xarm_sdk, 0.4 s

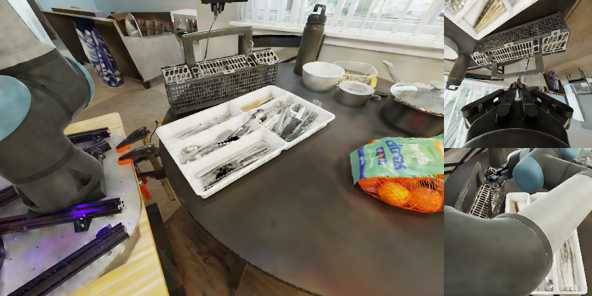R 487 130 321, 30 73 -61, -92 39 1, 7. Camera 206 -394 382, 33 63 -70, 87 -49 -3
arm.set_servo_cartesian([486.7, 129.9, 321.0, 179.4, 52.2, -113.2])
arm.set_gripper_position(70)

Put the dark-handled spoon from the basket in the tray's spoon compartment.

arm.set_servo_cartesian([485.2, 120.9, 296.6, 172.5, 46.4, -120.5])
arm.set_gripper_position(0)
